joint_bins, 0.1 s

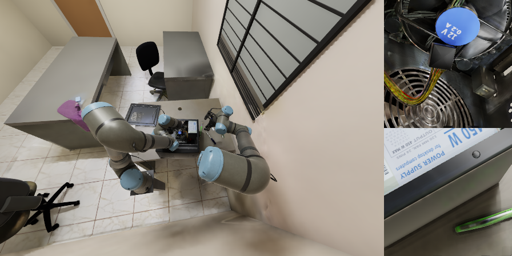R joints 64 -107 141 -122 -71 -80, 366 -243 200, 15 31 -94, 80 -59 -7, 27. L joints 39 -73 133 -184 -97 -171, 425 -47 157, 26 -47 -85, 88 48 0, 12. Camera -110 5 1075, 48 -12 -87, -13 -99 6

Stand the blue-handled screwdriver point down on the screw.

125 127 130 128 128 128 78 128 124 128 132 128 128 35
